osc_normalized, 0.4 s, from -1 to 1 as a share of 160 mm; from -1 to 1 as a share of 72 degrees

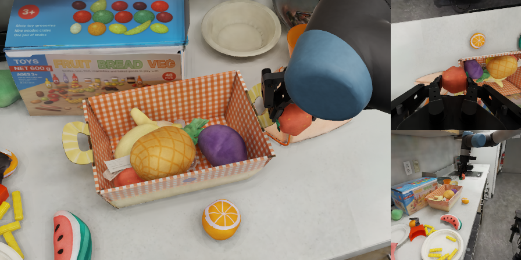R 540 -260 178, 13 11 -99, 17 98 13, 46. Camera 154 1 775, 55 -16 -82, -29 -96 0

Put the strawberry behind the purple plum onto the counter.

[-0.337, -0.318, -0.481, -0.011, 0.013, -0.002, 0.87]
